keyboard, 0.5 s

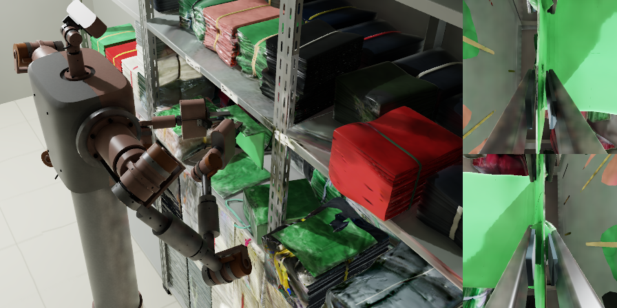R 24 1049 1637, 42 0 91, 0 -100 0, 10. L -17 1049 1704, 98 -1 18, 1 100 0, 9. Camera 1378, 0 58 82, 100 0 0

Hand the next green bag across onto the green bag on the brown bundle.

R> a1 r1 z51 L> f1 x9
